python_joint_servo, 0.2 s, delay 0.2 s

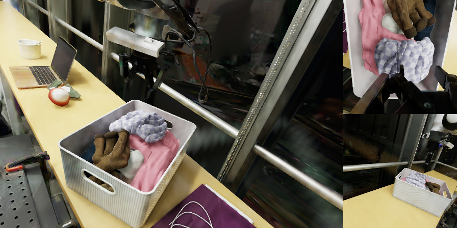R joints 3 13 3 -109 0 121 -26, 603 64 283, -2 1 -100, -53 85 1, 61. Camera 302 -410 540, 61 63 -48, 78 -59 22
arm.servo_j([0.058, 0.232, 0.048, -1.896, -0.004, 2.117, -0.452])
arm.gripper.move(0.061)

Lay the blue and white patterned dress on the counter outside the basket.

arm.servo_j([0.052, 0.336, 0.044, -1.978, -0.018, 2.309, -0.479])
arm.gripper.move(0.060)
